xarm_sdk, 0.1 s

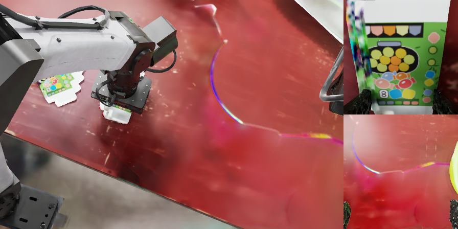R 274 -266 311, 47 0 -88, 2 -100 1, 94. L 264 87 16, 1 4 -100, 1 -100 -4, 59. Camera -1 -2 705, 37 -3 -93, 30 -94 15
right.set_servo_cartesian([273.6, -266.5, 311.1, 179.4, -27.8, 1.3])
right.set_gripper_position(850)
left.set_servo_cartesian([263.7, 87.4, 16.0, -177.6, -0.5, 0.4])
left.set_gripper_position(535)

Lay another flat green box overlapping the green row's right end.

right.set_servo_cartesian([273.5, -266.4, 311.2, 179.4, -27.8, 1.3])
left.set_servo_cartesian([262.7, 73.9, 20.0, -180.1, -0.2, -2.4])
left.set_gripper_position(479)
